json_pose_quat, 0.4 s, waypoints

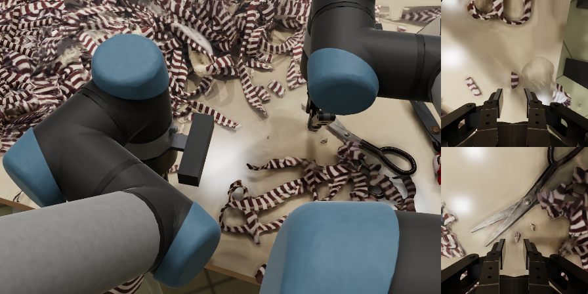R 696 8 44, 1 0 -100, -95 -32 0, 24. L 484 198 47, 0 0 -100, -99 -10 0, 28. Camera 163 -2 768, 50 16 -85, 31 -95 0
{"right": {"position": [0.696, 0.008, 0.044], "rotation": [0.000, -0.812, 0.584, -0.003], "gripper": 0.024}, "left": {"position": [0.484, 0.198, 0.047], "rotation": [0.000, 0.742, -0.671, 0.002], "gripper": 0.028}}

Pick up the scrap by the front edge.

{"right": {"position": [0.692, 0.003, 0.028], "rotation": [-0.003, -0.823, 0.568, 0.000]}, "left": {"position": [0.483, 0.194, 0.030], "rotation": [0.002, 0.728, -0.685, 0.002]}}
